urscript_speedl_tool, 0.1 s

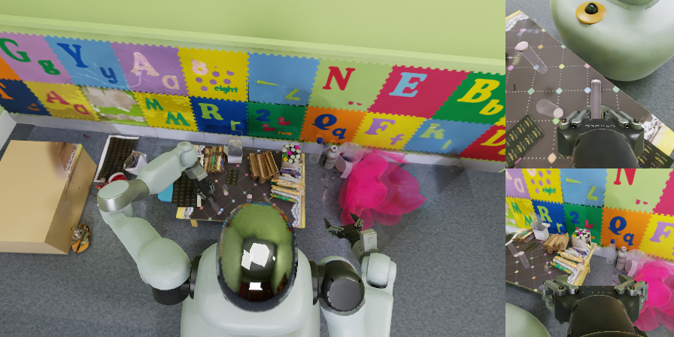R 349 1128 404, -19 58 79, 97 -1 24, 102. L -166 1322 531, 29 88 -36, -78 0 -63, 21. Camera 1342, 1 88 48, 100 -2 0

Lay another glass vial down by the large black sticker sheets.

speedl(in_tool([0.000, 0.000, 0.000, 0.00, 0.00, 0.00]), a=5) # right
rq_move(0) # right
speedl(in_tool([-0.012, 0.006, 0.006, -0.03, -0.02, 0.01]), a=5) # left
rq_move(233) # left
